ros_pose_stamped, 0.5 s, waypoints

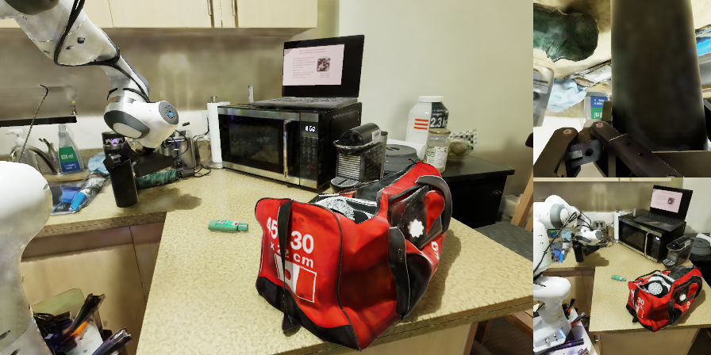R 353 551 145, -24 80 -55, -96 -29 0, 74. Camera 89 -506 427, 62 70 -34, 74 -67 -3
pose: {position: {x: 0.3529, y: 0.5510, z: 0.1447}, orientation: {x: -0.706, y: 0.523, z: 0.382, w: 0.284}}
gripper: {position: 0.0742}

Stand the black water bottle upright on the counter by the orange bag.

pose: {position: {x: 0.3543, y: 0.5525, z: 0.1445}, orientation: {x: -0.707, y: 0.523, z: 0.384, w: 0.282}}
gripper: {position: 0.0340}
